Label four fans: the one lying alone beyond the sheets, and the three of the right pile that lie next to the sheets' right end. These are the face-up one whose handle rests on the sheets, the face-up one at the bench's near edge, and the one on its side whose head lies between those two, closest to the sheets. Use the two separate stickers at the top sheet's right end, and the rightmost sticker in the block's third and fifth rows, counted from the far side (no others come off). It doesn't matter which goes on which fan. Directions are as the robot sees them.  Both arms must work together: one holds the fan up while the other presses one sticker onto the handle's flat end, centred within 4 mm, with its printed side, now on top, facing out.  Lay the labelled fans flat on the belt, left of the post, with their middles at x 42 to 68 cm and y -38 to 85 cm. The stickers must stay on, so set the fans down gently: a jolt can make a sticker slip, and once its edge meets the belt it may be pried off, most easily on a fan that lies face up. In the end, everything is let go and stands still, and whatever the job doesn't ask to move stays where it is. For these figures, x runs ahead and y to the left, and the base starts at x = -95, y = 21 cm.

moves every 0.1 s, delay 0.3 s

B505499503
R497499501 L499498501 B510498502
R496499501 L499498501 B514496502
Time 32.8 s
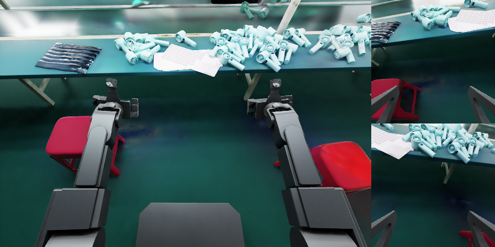C560 R573625352510552585599483499099e577603235 L435624354491552585599515501099e428603236

R497499501 L499498501 B518495502
R498499501 L499498500 B520494502
L499498500 B520494502
B520494503
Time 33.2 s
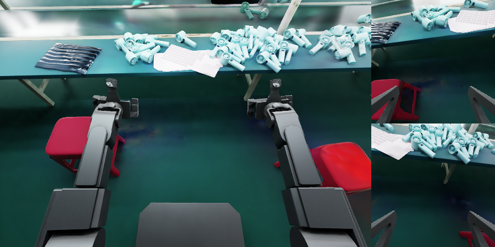C560 R573625353510552585599483499099e577603235 L435624354491552585599515501099e429603236

B520494503
B520494503
B520494502
B520494502
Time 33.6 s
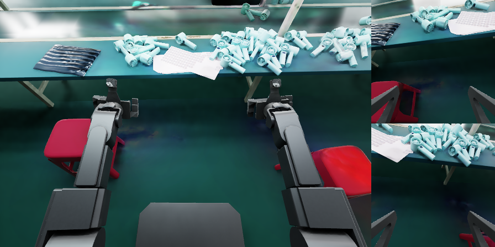C560 R577628353509552585599483500099e583605235 L439627352490552585599515502099e434606234

B520494502
B519494502
B519493503
B519493503
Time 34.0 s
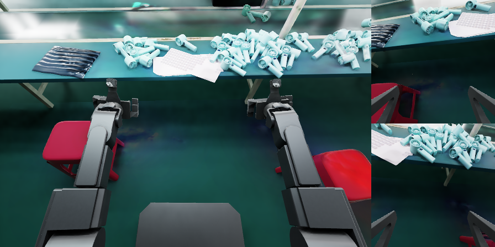C560 R577630354508552585599483500099e583608237 L439630353490552585599515503099e435608235

B520493503
B520494502
B520494502
B520494502
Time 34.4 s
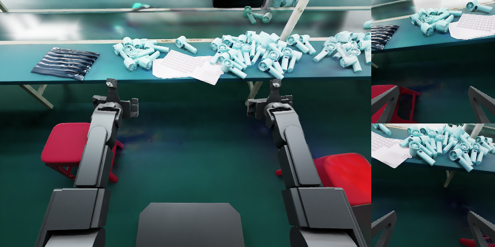C560 R575627353509552585599483500099e581605235 L437627353490552585599515502099e432605235

B520494503
B520494503
B520494503
B519494502
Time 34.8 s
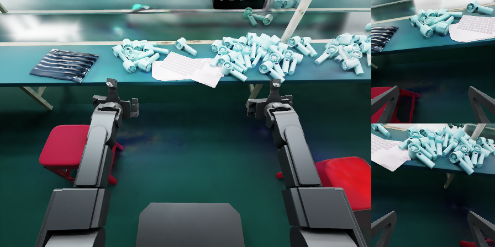C561 R575636347509552585599483500099e581613229 L437635346490552585599515502099e432614228

B519493502
B519493502
B519493502
B520494502
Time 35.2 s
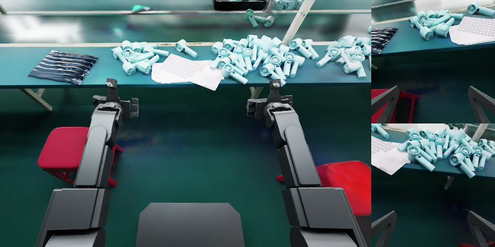C561 R578631351509552585599483500099e583609234 L440631351490552585599515502099e435609233

B520494503
B520494503
B520494503
B520494502
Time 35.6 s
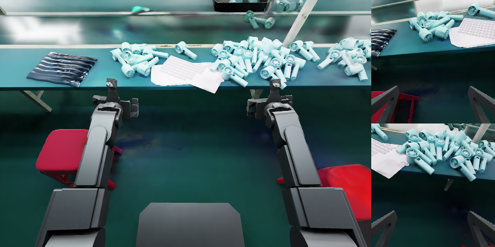C559 R576625353510552585599483499099e581602235 L438624354491552585599515501099e432603236

B520494502
B520494502
B520494503
B519493503
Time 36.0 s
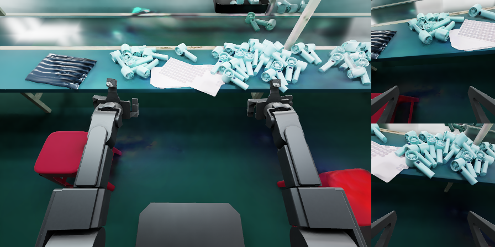C559 R575629354509552585599483500099e581606236 L437628353490552585599515502099e432607235

B519493503
B519493502
B520494502
B520494502
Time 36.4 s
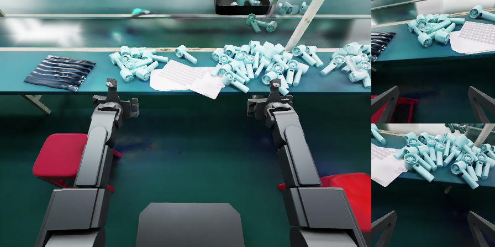C560 R575627355508552585599483500099e581604237 L437626354490552585599515503099e433605236

B520494502
B520494503
B520494503
B519494503
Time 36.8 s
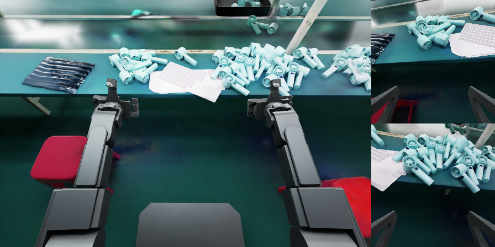C560 R577629351509552585599483500099e583606234 L439628351490552585599515502099e434607233

B519494502
B519493502
B520493502
B520493503
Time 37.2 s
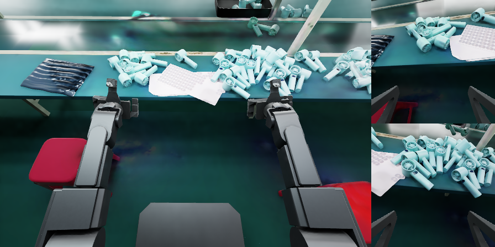C560 R575630349509552585599483499099e580608231 L437630349491552585599515502099e432608231

B520494503
B520494502
B520494502
B520494502
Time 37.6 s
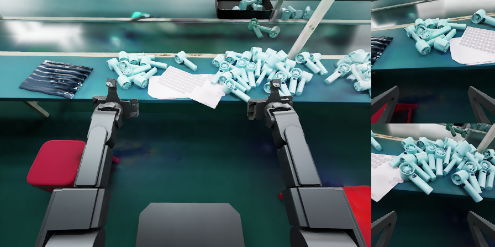C560 R578627351509552585599483499099e583604233 L440626352491552585599515501099e434605234

B519494503
B519494503
B519494503
B519493502
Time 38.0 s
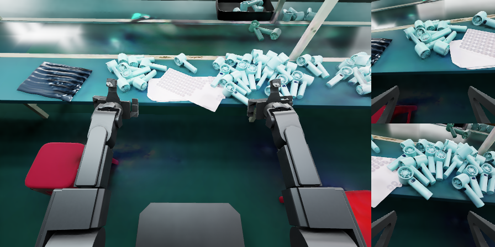C560 R576627352509552585599483500099e582605235 L438627352490552585599515502099e433605234

B520493502
B520493502
B520494502
B520494503
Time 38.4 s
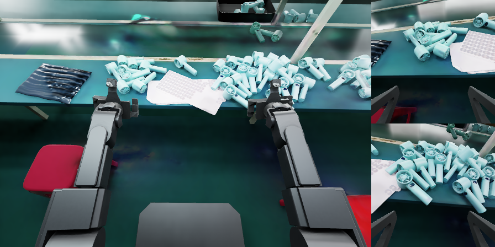C560 R575630354508552585599483501099e582608236 L437630351489552585599515503099e434608233

B520494503
B520494503
B519494503
B519493502
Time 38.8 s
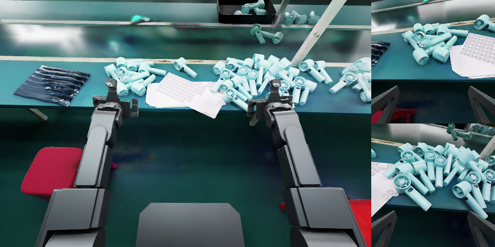C560 R577628352509552585599483500099e582606234 L439628352490552585599515502099e434606234

B519493502
B519493502
B520494502
B520494502
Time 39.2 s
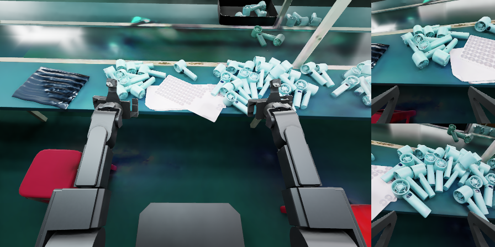C560 R573630355508552585599483500099e580607237 L435629354490552585599515503099e431608236

B520494503
B520494503
B520494503
B520494502
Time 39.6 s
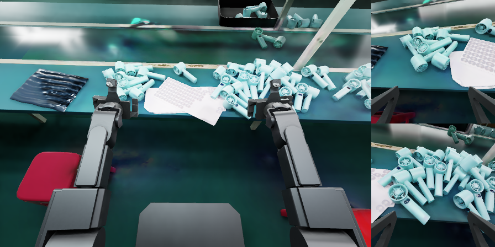C560 R577628354508552585599483500099e583605236 L439627353490552585599515503099e435606235

B519494502
B519493502
B519493503
B519493502
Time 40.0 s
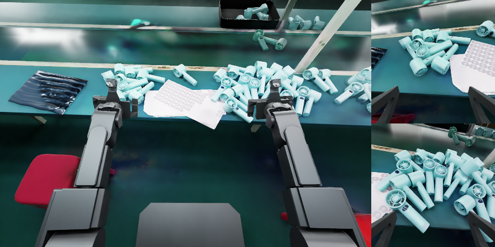C560 R573632351509552585599483500099e579610233 L435632351490552585599515502099e430611232

B520494502
B520494502
B520494503
B520494503
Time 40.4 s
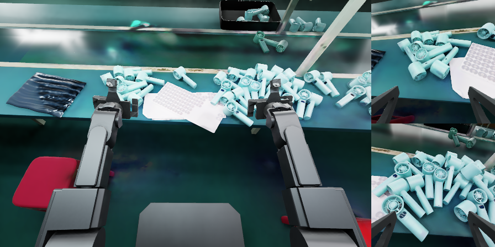C559 R574624353509552585599483499099e579602235 L436624353491552585599515501099e430602235

B520494503
B519494502
B519493502
B519493502
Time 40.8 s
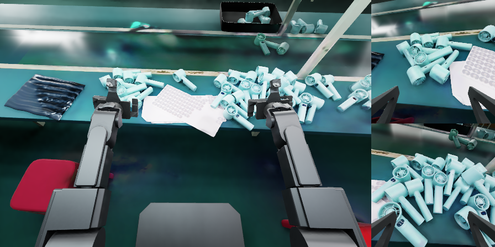C560 R573632349509552585599483500099e579610231 L435631349490552585599515502099e431610230

B519493503
B520494503
B520494502
B520494502
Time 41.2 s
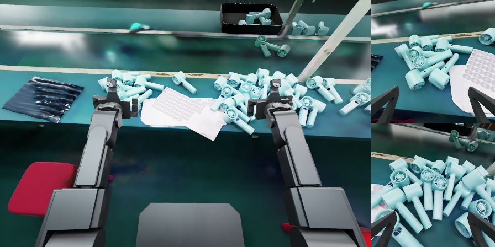C560 R575626352510552585599483498099e579603235 L437625355492552585599515501099e430604237

B520494503
B520494503
B519493502
B519493502
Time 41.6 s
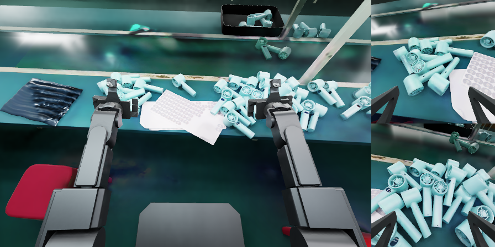C560 R575629352509552585599483500099e580606234 L437628352490552585599515502099e432607233

B519493502
B520494503
B520494503
B520494503
